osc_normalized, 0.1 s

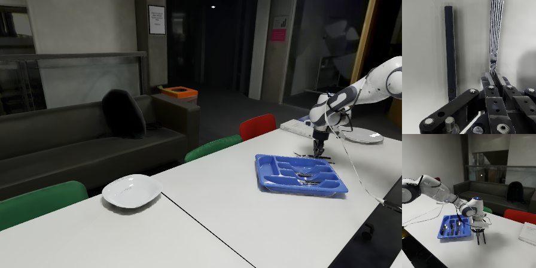R 635 -342 18, -1 1 -100, -66 75 1, 7. Camera 81 898 615, 72 -59 -37, -63 -78 3

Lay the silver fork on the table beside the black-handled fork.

[0.003, -0.001, 0.000, 0.000, 0.000, 0.000, 1.00]
